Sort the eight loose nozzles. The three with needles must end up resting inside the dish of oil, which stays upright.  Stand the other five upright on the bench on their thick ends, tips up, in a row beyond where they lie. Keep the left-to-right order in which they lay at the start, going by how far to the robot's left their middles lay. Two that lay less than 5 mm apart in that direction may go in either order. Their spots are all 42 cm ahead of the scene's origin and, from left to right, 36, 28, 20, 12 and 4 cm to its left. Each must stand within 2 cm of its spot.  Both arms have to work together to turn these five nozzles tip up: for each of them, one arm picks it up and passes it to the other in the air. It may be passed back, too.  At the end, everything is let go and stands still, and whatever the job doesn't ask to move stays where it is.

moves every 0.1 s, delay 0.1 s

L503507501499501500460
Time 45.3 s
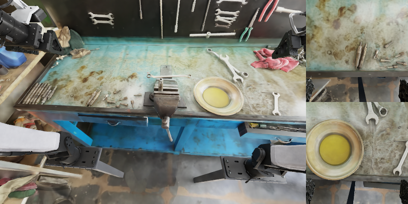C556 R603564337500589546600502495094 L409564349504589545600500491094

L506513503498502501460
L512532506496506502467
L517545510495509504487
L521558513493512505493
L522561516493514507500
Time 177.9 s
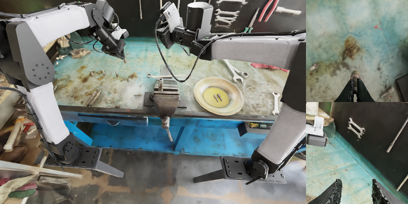C556 R504567394433514573568470567035 L459604391527591530590488457006

R536520545501507496500 L500565523507492508495
R522527535498503496500 L500559518506494505495
R506532520496499497500 L500551513503495504495
R498532512495498497500 L501545509500496504495
R494531507495498497500 L502537508499497503495
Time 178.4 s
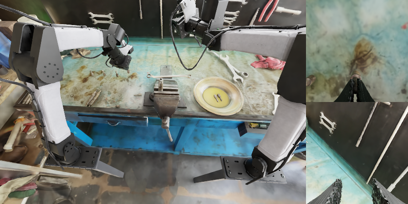C556 R520564408442511581574466558035 L459623395517592535592497462006

R494531506495498498500 L501532504499498503495
R495531507495498498500 L501526503499498503495
R495531507495498498500 L500522502500498503495
R495528506496499498500 L500522501499498503495
R497517503497499499500 L500522501499498503495
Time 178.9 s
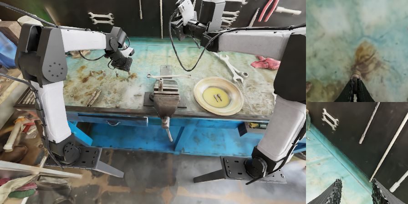C556 R519569409441514580573466560035 L459627396516592535593498462006

R499505501 L500523500499498503495
R501498500 L500523500499498503495
R500498499 L500521499498498502495
R500498500 L499513500
R500498500 L499503502
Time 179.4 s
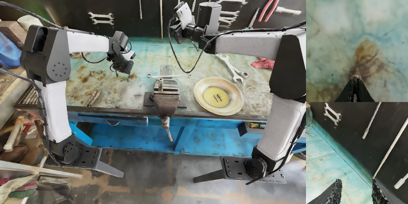C556 R518573409441516579572467561035 L460632396514593534593499463006

R500498500
R500498500
R500498500
R501498500
R501498500
R500498500
R500498500
hold
R500498500
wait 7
L500501499500500500523
L500501499500500500523
L500500499500500500517
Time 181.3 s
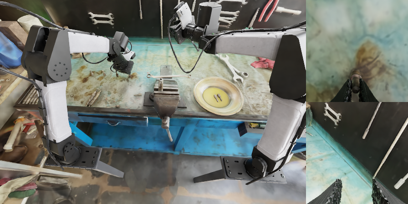C556 R518573409441516579572467561035 L460633396514593534593499464019

L500497500
L500496500
L500496500
L499489497
L498482495
L494468486500501500500
L490453478500502500500
L483446457497517503500
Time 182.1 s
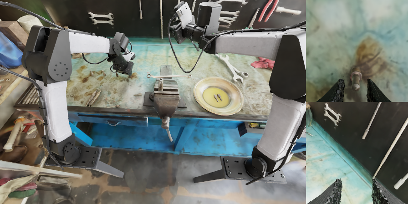C556 R518572409441516579572467561035 L459632394513594532593499464027

L477448439494532506500
L472465421489546509500
L471482410485555511500
L475499403482561512500
L479508401481566512500
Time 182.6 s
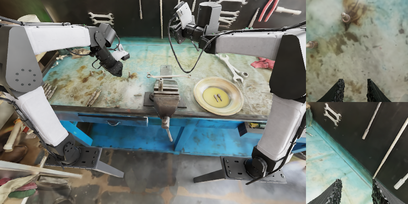C556 R518572409441516579572467561035 L450618374515597521572504431027

L484520411482563510500
L487528422484558508500
L496526446489542505500
L500520466493528502500
L501507485498516500500
